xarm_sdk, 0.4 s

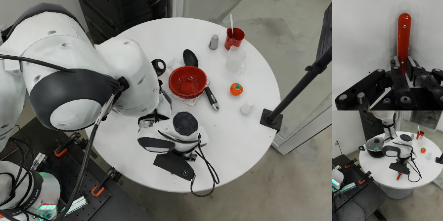R 421 -243 15, 0 0 -100, -27 96 0, 14. Camera 189 -379 956, 34 30 -89, 65 -76 0
arm.set_servo_cartesian([420.7, -242.6, 15.5, 180.0, -0.1, -164.3])
arm.set_gripper_position(135)

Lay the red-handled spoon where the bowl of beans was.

arm.set_servo_cartesian([420.8, -234.2, 37.3, 180.0, -0.1, -164.3])
arm.set_gripper_position(2)
